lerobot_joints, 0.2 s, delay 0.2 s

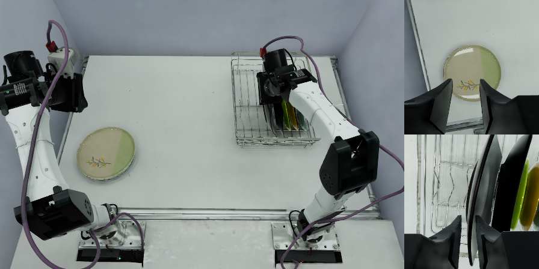R joints 18 99 88 -44 7 9, 410 -185 186, 58 6 -82, 12 -99 1, 18. L joints 23 77 92 -65 23 25, 307 378 308, 69 -13 -72, -18 -98 0, 36. Camera -164 16 962, 49 1 -87, 1 -100 0
{"right_j1.pos": 18.2, "right_j2.pos": 98.8, "right_j3.pos": 87.9, "right_j4.pos": -43.8, "right_j5.pos": 7.1, "right_j6.pos": 9.0, "right_grip.pos": 20, "left_j1.pos": 22.6, "left_j2.pos": 77.3, "left_j3.pos": 91.9, "left_j4.pos": -65.2, "left_j5.pos": 22.9, "left_j6.pos": 24.6, "left_grip.pos": 41}

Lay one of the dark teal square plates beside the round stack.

{"right_j1.pos": 16.8, "right_j2.pos": 98.4, "right_j3.pos": 89.8, "right_j4.pos": -45.5, "right_j5.pos": 5.1, "right_j6.pos": 8.9, "right_grip.pos": 0, "left_j1.pos": 22.6, "left_j2.pos": 77.3, "left_j3.pos": 91.9, "left_j4.pos": -65.2, "left_j5.pos": 22.9, "left_j6.pos": 24.6, "left_grip.pos": 41}
